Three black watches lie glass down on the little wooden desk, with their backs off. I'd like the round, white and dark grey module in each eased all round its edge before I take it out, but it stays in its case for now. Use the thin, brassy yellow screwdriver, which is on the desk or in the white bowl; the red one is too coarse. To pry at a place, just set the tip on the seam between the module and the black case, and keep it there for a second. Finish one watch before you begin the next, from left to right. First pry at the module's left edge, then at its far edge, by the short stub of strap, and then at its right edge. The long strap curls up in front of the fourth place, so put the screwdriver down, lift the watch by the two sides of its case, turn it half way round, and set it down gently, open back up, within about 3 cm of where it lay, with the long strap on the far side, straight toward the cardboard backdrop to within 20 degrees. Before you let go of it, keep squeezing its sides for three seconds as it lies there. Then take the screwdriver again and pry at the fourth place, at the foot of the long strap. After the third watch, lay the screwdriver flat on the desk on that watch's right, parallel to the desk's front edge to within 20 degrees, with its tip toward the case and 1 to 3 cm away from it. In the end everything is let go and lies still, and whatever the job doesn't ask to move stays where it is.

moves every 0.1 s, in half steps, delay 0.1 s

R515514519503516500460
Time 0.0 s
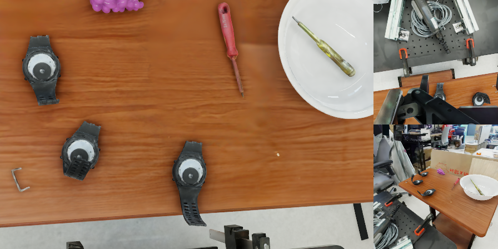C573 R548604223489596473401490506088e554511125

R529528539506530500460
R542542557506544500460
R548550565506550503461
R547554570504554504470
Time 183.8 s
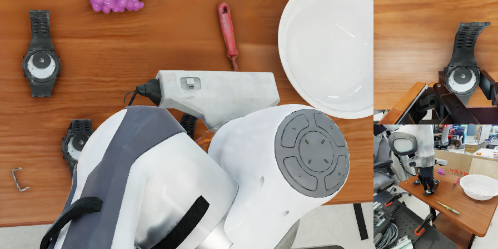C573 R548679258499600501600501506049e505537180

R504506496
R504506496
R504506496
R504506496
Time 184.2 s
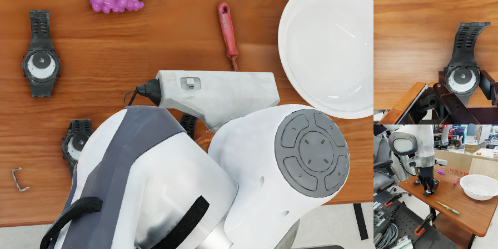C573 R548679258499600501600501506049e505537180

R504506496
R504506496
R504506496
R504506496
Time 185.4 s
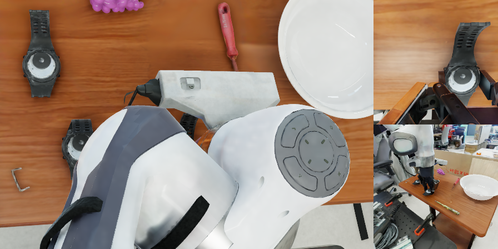C573 R548679258499600501600501506049e505537180

R504506496
R504506496
R504506496
R504506496
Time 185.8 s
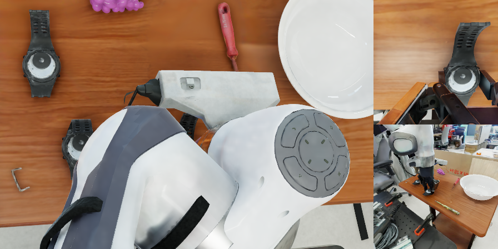C573 R548679258499600501600501506049e505537180

R504506496
R504506496
R504506496
R504506496
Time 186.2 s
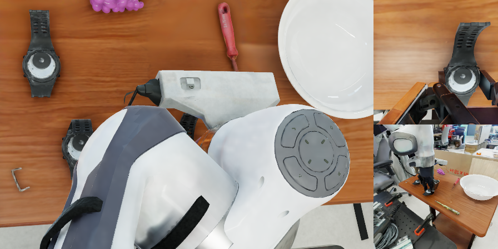C573 R548679258499600501600501506049e505537180

R504506496
R504506496
R503502497
R501500499
R501500499499502499518
R501500499499502499518
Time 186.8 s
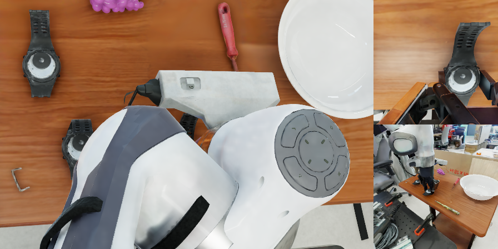C573 R548679258499600501600501506049e505537180

R501500499499502499518
R499500499499502499511
R497496500
R496494502
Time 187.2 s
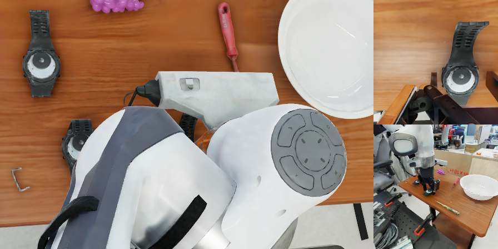C573 R548680258500600500600500506066e504538181

R496494499
R496494499
R497496497
R496496496
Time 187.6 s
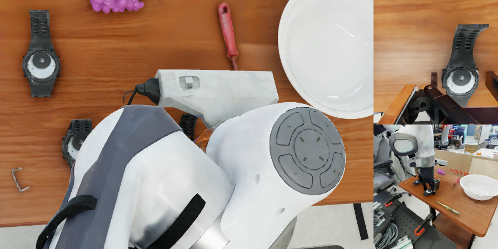C573 R548679258500600500600500506066e504538181

R496496496
R496496496
R498464490
R500434486
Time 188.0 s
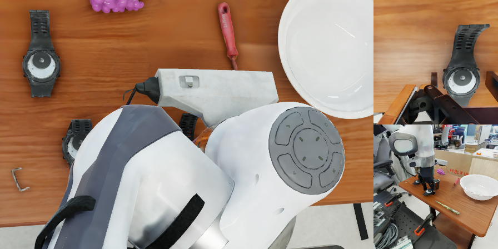C573 R548679258500600500600500505066e504538180

R501422482500484506500
R498426476499470513500
R511448471499458518500
R526466470501450523500
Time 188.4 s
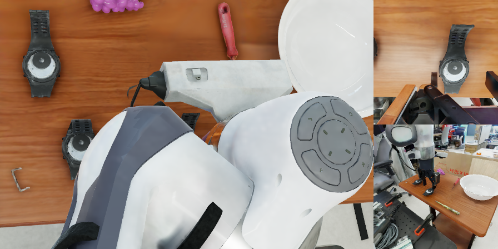C573 R549669259501600500599499512066e506533175

R539480474502446524500
R546486478503444525500
R548490482503442525500
R545492488506442525500
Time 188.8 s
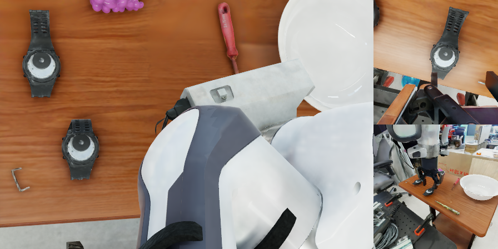C573 R555665256492600500593508535066e516527175

R541496489508442524470
R539498493510440524470
R540498496512440522473
R541496500513440524483
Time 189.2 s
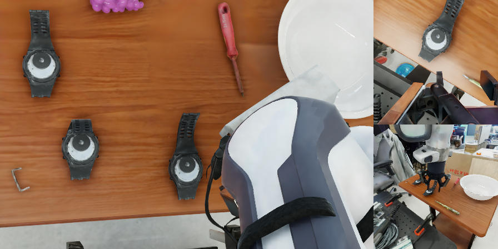C573 R563665254482598499580515558049e526524179

R544496500515442522492
R545496502515442522500
R545498502518442522500
R545500502519442521500e559506528
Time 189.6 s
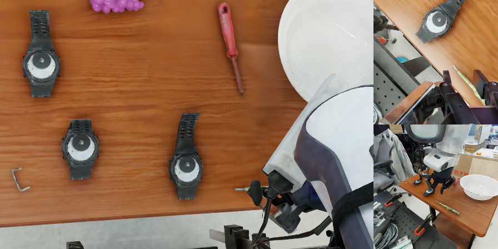C573 R570665253472596498560519578036e534524183

R547502503520444519500
R548504502520444519500
R548506502520444519500
R551510502522446518500
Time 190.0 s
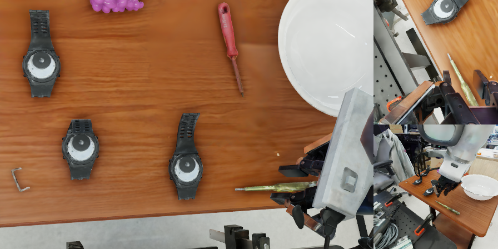C573 R577664252463593499537516592036e541525186

R540512502516458512500
R537518502514462511500
R531520502513464510500
R530522504513466510500
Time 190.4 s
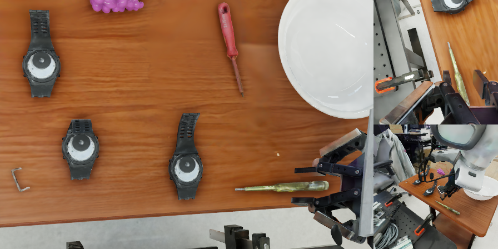C573 R583664251456590499517510598036e547526190

R524520504510472507500
R523522505510478507500
R520522505509480505500
R520524505510480507500
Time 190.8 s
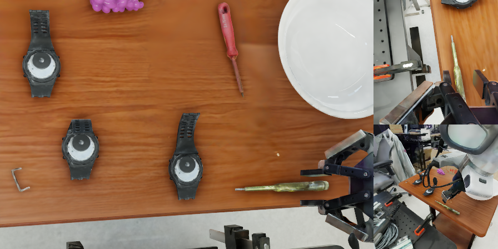C573 R586665251453588498506506600036e549529193

R520524505510482507500
R519524507510484507500
R514520508509488505500
R510518510506492503500
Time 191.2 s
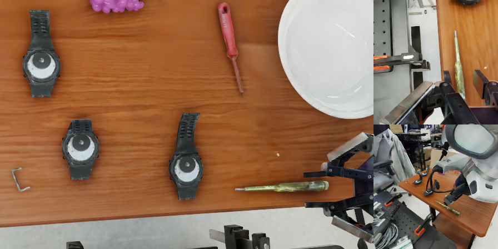C573 R588667250451587497499503600036e551530195

R504514510506494503500
R502512510504494501500
R502512510506496503500
R503512508504496501500
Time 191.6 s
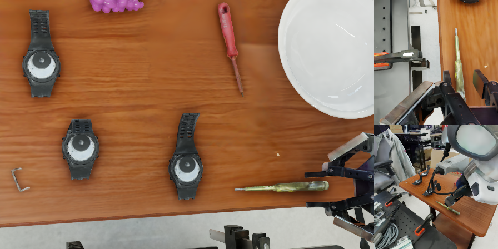C573 R589667251450587496497502600036e551531196

R504512507
R504508504
R503504503
hold
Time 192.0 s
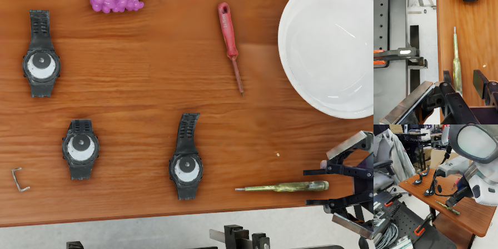C573 R589669251450587497496501600036e552532197

hold
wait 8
R493512499
R490522499
R489532497
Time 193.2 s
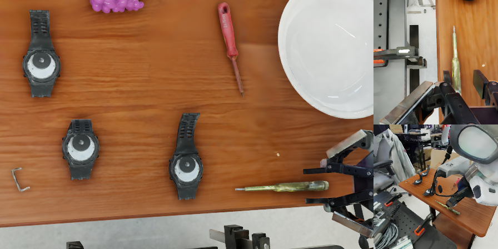C573 R589669252450586497495501600036e552533198

R491538495
R497534494
R503532494
R504530496
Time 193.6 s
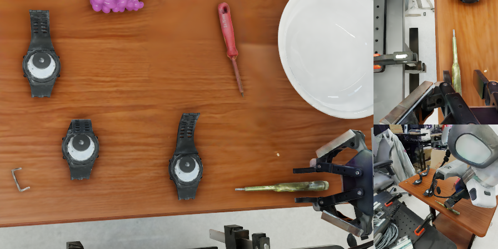C573 R586672252448586497496501600036e551534199

R504530498
R504532498
R506532500
R507528498
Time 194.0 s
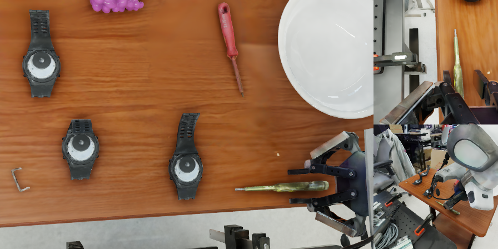C573 R586674252448585497496501600036e551536200

R508522500
R511518500
R510514501
R510512501
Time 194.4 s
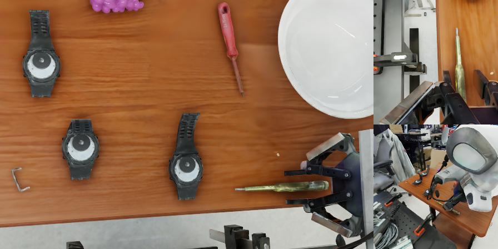C573 R585676251448585497496501600036e551536201

R510512501
R508512500
R506510500
R503506500
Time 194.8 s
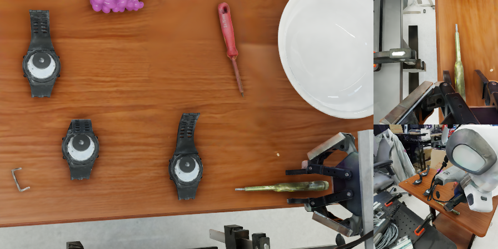C573 R586677252450586497496501600036e551537201

hold
hold
hold
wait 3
R499498501501500501464
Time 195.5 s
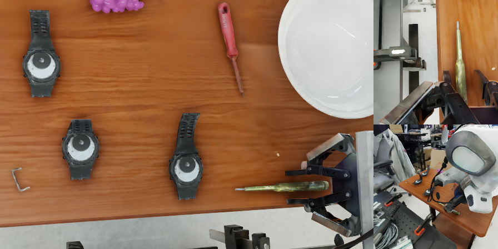C573 R587678252450587497496501600036e551537202

R499500501501500501464
R499500499500500500467
R499502499500500500476
R499502499500500500486
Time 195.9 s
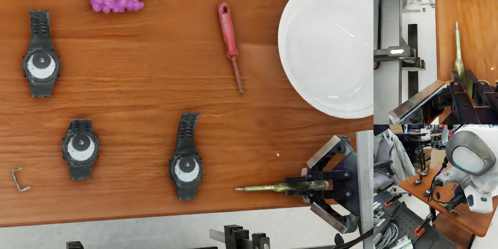C573 R587678252450587497496500600013e551537202

R499502499500500500489
R494480500501500493489
R490458504501500484489
R476440510501500470490
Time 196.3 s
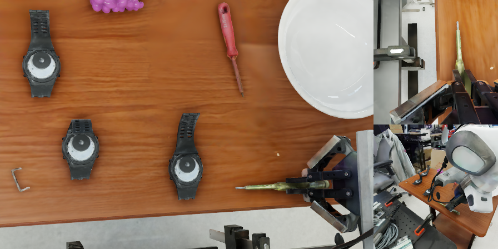C573 R587678253451587498495500600012e550536201

R461426509499500460490
R442424508499502455490
R431428506500502453490
R428436500500504453490
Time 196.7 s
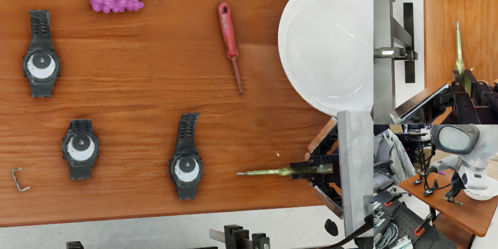C573 R584670258470595499494499600012e542530193

R432444499500504453490
R433452497502504455490
R438460499502504455490e453472428
R456474494501504467490
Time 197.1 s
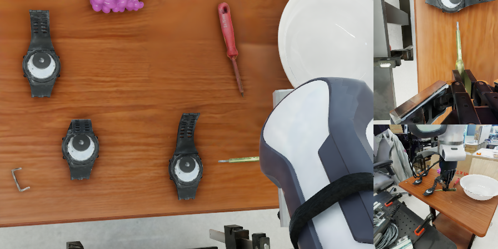C573 R574661262495600500493500600012e533523181

R463482492501504470490
R474486492501504473490
R481486493501504473490
R484490496501504473490
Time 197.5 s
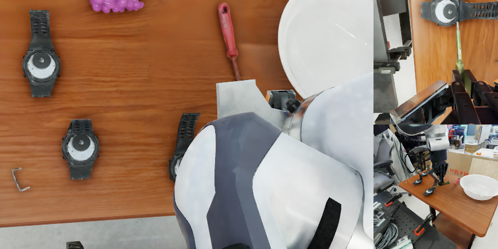C573 R567658263508600501493499600012e526522175

R494494494499504477490
R500500494500504480490
R504502493500504483490
R503504494500504483490
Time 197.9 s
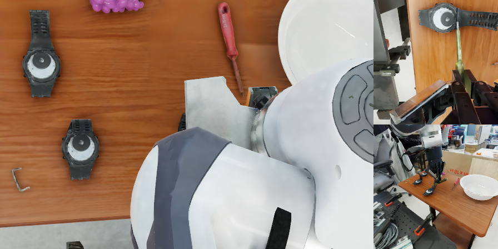C573 R563657263516599502493500600012e521523173

R498504496500502483490
R496504496500502483490
R498502496500502486490
R503500497500502489490
